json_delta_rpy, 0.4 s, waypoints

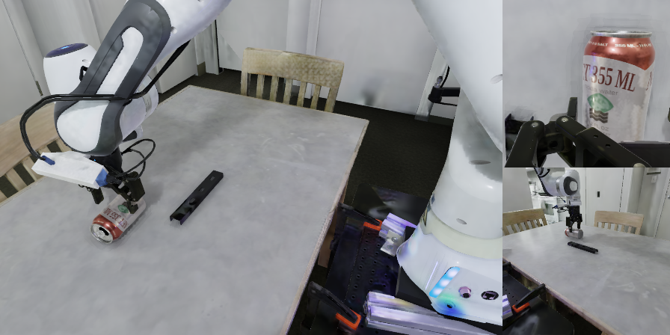R 648 124 50, 0 1 -100, 100 9 0, 88. Camera 144 493 558, 34 -73 -59, -90 -43 0

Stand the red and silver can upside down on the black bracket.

{"arm": {"position": {"x": -4.8, "y": -7.0, "z": -3.1}, "rotation": {"roll": 33.1, "pitch": 3.1, "yaw": 1.4}}}
